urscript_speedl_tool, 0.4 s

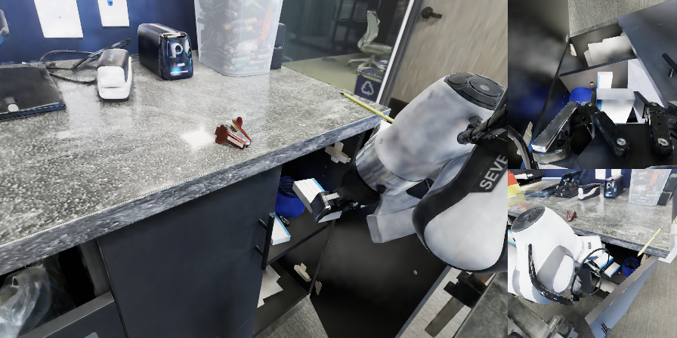R 188 391 437, -18 90 39, -92 -1 -39, 54. Camera 612, 5 56 83, 100 -9 0

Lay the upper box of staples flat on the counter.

speedl(in_tool([0.014, -0.012, -0.228, -0.12, 0.03, -0.26]), a=5)
rq_move(212)
